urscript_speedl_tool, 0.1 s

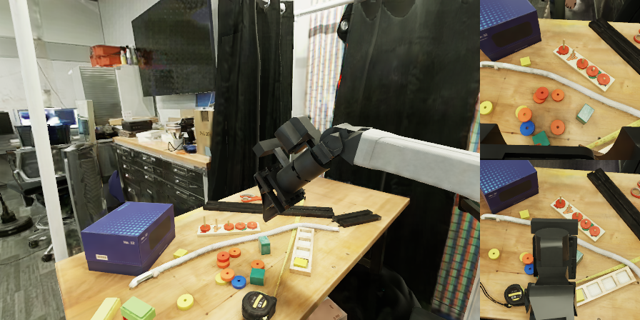R 71 277 519, -53 68 51, 69 1 72, 46. Camera 447, -1 25 97, 100 4 0

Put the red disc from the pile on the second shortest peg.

speedl(in_tool([0.008, -0.046, 0.136, 0.03, -0.05, -0.04]), a=5)
rq_move(97)
